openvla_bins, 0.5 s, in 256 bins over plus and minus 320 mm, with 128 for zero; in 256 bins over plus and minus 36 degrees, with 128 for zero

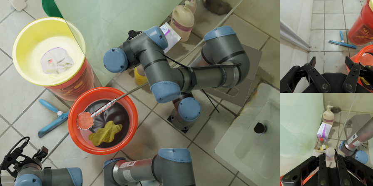R 8 -157 1006, 27 -21 94, 87 47 -15, 25. L -433 269 971, -38 -2 93, 62 -74 24, 88. Camera 1427, 0 -31 -95

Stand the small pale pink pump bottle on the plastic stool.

147 119 117 128 151 197 0 128 128 128 128 128 128 255
